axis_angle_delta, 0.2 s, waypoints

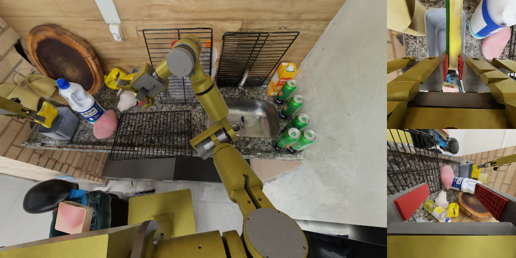R 521 -66 427, 15 73 -67, 14 65 74, 81. L 559 388 332, 19 -6 -98, -15 -99 3, 14. Base. Camera 94 -281 916, 46 -5 -88, -14 -99 -2

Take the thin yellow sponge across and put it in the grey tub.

right position: 0.0 0.0 -0.1; rotation: 0.52 0.85 -0.02 0.4; gripper: 8.3
left position: 1.0 1.6 -0.6; rotation: 0.73 -0.10 0.67 2.0; gripper: 1.0
base: 0.0 0.0 0.0
